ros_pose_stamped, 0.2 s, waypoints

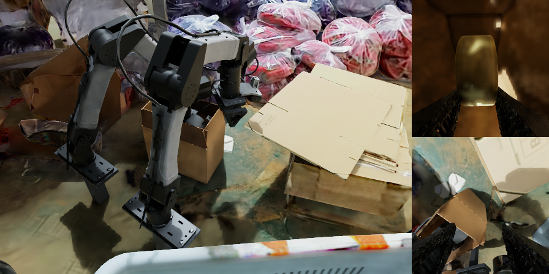R 356 -119 294, 3 2 -100, -54 -84 -3, 80. L 315 40 142, -2 2 -100, -98 -18 1, 51. Camera -252 -512 929, 55 44 -71, 62 -79 0
right_pose: {position: {x: 0.3559, y: -0.1190, z: 0.2940}, orientation: {x: -0.959, y: 0.284, z: -0.011, w: 0.012}}
right_gripper: {position: 0.0797}
left_pose: {position: {x: 0.3150, y: 0.0401, z: 0.1420}, orientation: {x: -0.769, y: 0.639, z: 0.014, w: 0.003}}
left_gripper: {position: 0.0510}

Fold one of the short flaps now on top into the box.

right_pose: {position: {x: 0.3562, y: -0.1189, z: 0.2939}, orientation: {x: -0.959, y: 0.284, z: -0.011, w: 0.012}}
right_gripper: {position: 0.0799}
left_pose: {position: {x: 0.3193, y: 0.0352, z: 0.1488}, orientation: {x: -0.772, y: 0.635, z: 0.002, w: -0.003}}
left_gripper: {position: 0.0106}
